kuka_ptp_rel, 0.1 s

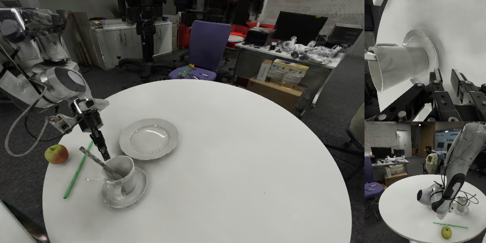R joints 38 35 -19 -123 -29 116 63, 413 -2 55, -31 -73 -61, 22 57 -79, 21. Camera 238 -402 511, 68 37 -63, 50 -87 3

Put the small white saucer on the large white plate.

PTP_REL {A1 0.09, A2 -0.09, A3 -0.05, A4 -0.12, A5 -0.06, A6 0.05, A7 -0.04}
GRIP(22.2)
